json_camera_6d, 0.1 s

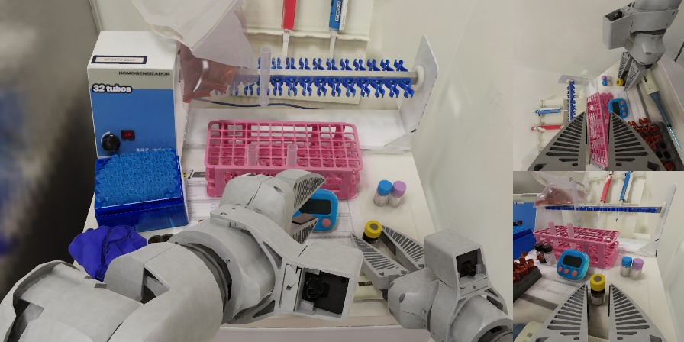R 168 99 706, -33 -35 88, 93 -25 25, 36. L 60 33 537, 41 -17 89, -14 96 25, 38. Camera 612, 2 -66 -75
{"right": {"position": [0.168, 0.099, 0.706], "rotation": [-0.135, -0.903, -0.407, 0.934, -0.253, 0.252], "gripper": 0.036}, "left": {"position": [0.060, 0.033, 0.537], "rotation": [0.900, 0.225, -0.373, -0.136, 0.959, 0.248], "gripper": 0.038}}

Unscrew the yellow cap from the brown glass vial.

{"right": {"position": [0.168, 0.099, 0.705], "rotation": [-0.134, -0.900, -0.414, 0.934, -0.254, 0.250], "gripper": 0.032}, "left": {"position": [0.060, 0.034, 0.537], "rotation": [0.901, 0.224, -0.372, -0.136, 0.959, 0.247], "gripper": 0.040}}
